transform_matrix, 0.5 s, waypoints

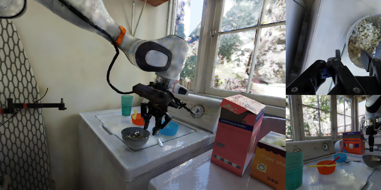R 581 -82 99, -7 22 -97, -31 92 23, 40. Camera 253 -492 320, 56 81 -16, 83 -56 7
matrix: -0.947 -0.314 -0.074 0.581 -0.323 0.922 0.216 -0.082 0.001 0.228 -0.974 0.099; gripper: 0.040

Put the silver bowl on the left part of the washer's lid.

matrix: -0.936 -0.338 -0.094 0.576 -0.351 0.903 0.246 -0.088 0.002 0.263 -0.965 0.108
